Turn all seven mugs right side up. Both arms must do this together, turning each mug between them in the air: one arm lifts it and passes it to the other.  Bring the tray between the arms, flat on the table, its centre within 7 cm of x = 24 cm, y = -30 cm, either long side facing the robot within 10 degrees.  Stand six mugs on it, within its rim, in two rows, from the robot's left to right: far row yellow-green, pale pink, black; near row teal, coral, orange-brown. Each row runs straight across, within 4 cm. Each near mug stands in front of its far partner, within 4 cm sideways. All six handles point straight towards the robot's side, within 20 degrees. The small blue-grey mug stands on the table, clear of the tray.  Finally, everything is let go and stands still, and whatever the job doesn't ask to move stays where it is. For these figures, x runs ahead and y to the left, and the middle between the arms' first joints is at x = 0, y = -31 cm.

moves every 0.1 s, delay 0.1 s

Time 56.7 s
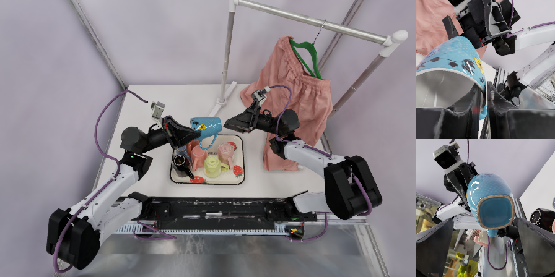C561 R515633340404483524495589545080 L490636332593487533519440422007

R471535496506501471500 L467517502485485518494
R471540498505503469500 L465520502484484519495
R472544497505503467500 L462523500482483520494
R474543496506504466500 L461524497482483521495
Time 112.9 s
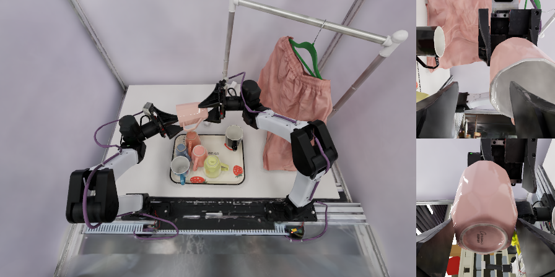C561 R492635359400498502498600497075 L474652354585503552497401510060

L505490508504500500500
L504490508504500499500
L504490507504500499500
L504490506504500499460
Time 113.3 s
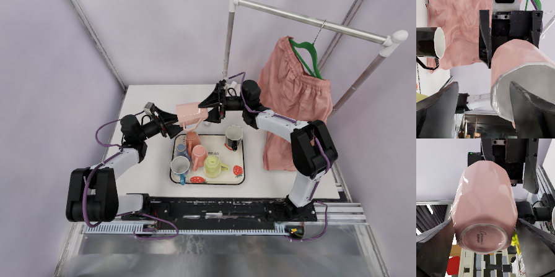C561 R492635359400498502498600497075 L475653354585503552497401510060

L504489505504500499460
L502491503503500499460
L501495502501500500479
L500499500499500500484
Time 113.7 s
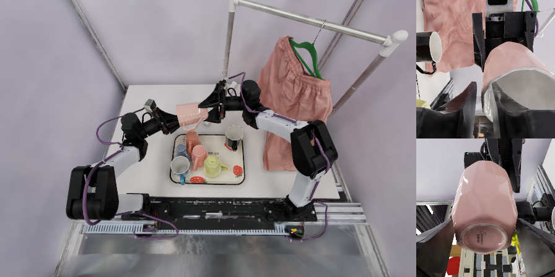C561 R492636359400499502499600497075 L476650356585501552498400505012

L500502500497500499493
L500501499496500499494
L500501499496500499494
L500501499496500499494
L500501499496500499494
L500501499496500499494
L500501499496500499494
L500501500497500499494
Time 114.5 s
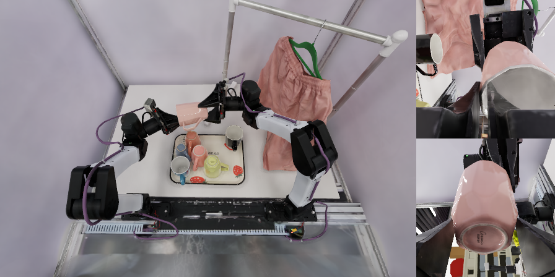C561 R492636359400499503499600494075 L476650356585501553499400504007

L500501499497500499494
R500498499
hold
R500498499
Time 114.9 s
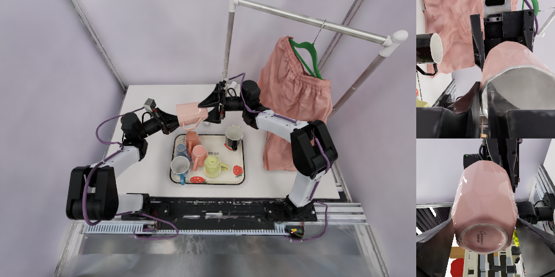C561 R492636359400499503499600494075 L476650356585501553499400504007

R501498499
R501498500
hold
hold
hold
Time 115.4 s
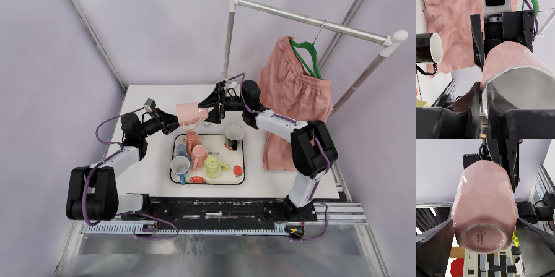C561 R492636359400499503499600494075 L476650356585501553498400505007

hold
hold
hold
hold
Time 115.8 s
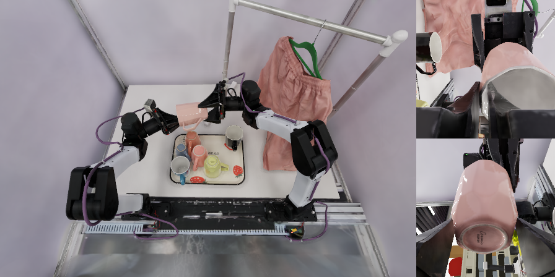C561 R492636359400499502499600496075 L476650356585501553498400506007

hold
R500499500500500500514
R500499500500500500509
R499499500499500500509
